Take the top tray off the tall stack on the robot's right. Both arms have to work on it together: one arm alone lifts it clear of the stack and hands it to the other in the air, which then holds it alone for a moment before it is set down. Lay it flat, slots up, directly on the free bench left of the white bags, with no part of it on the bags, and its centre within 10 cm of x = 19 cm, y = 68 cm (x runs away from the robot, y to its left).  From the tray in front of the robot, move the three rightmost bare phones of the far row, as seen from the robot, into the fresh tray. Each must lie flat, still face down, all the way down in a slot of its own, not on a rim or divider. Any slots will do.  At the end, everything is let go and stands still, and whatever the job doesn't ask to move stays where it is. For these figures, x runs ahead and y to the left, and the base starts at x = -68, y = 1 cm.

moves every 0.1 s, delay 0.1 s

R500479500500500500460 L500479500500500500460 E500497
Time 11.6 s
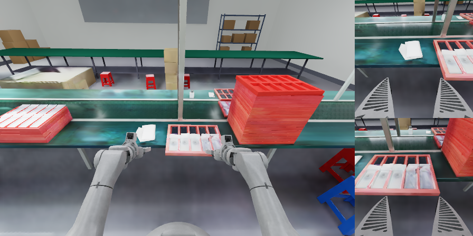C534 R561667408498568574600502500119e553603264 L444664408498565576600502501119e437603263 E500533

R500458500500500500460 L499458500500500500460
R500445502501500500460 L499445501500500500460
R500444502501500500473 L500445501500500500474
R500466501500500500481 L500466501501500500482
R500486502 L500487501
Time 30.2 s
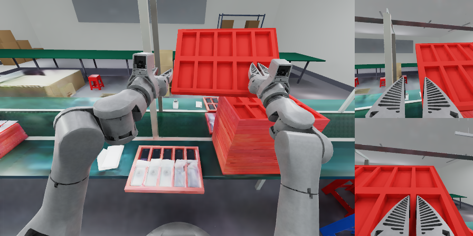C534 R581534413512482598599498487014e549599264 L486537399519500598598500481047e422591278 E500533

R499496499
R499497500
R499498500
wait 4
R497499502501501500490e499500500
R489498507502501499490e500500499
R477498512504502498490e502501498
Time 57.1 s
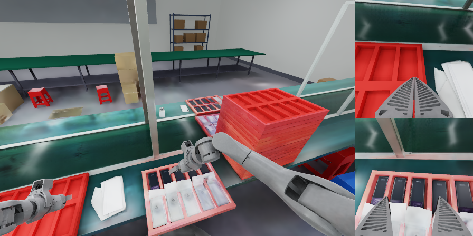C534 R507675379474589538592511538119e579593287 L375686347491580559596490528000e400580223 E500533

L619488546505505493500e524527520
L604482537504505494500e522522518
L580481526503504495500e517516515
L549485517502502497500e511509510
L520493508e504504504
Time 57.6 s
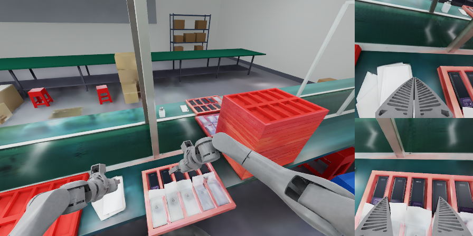C534 R507675379474589538592511538119e579593287 L427681366503577563596479520000e410591232 E500533

L506498503
L502500501
L502500501
L503500501
L502499501
hold
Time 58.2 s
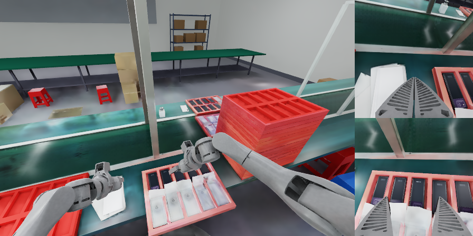C534 R507675379474589538592511538119e580593287 L428681366503577563596479520000e411592233 E500533

hold
B503497501
B504492503
B506487504
B507483505
B507481505
B508480505
B508480506
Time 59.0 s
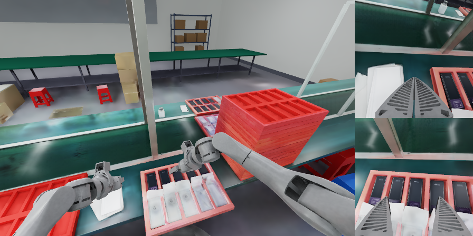C534 R503674377474589538592511537119e574591284 L424679365504577563596479519000e405590232 E500533

B507480506
B507480506
B507479506
B507479505
B507479505
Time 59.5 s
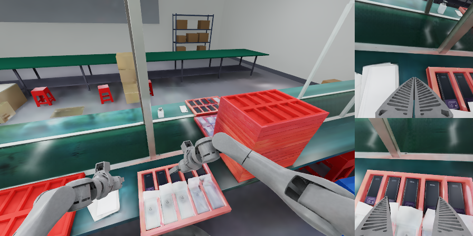C533 R508668381474589538592511537119e578585287 L429673369504577563596479519000e409584236 E500533

B507479506
B507480506
B507480506
B507480506
B507480506
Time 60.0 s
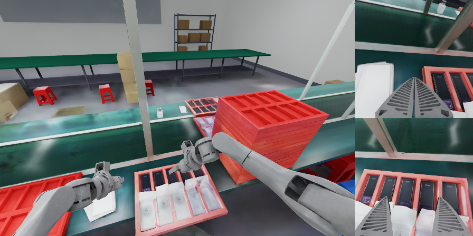C534 R509677377474589538592511538119e581595285 L430682366504577563596479519000e412594232 E500533

B507479505
B507479505
B507479506
B507479506
B507480506
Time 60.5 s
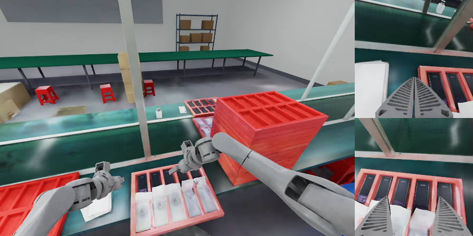C534 R507676379474589538592511538119e578594286 L428681367504577563596479519000e409593233 E500533

B507480506
B507480506
B507480506
B507480505
B507480505
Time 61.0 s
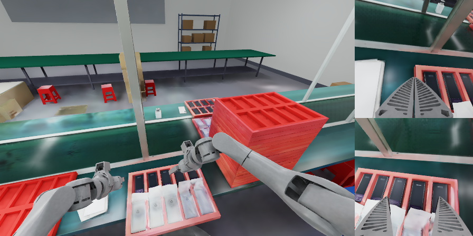C534 R510671379474589538592511538119e581589286 L431677367504577563596479519000e412588234 E500533

B508480505
B508480506
B508479506
B508479506
B508479506
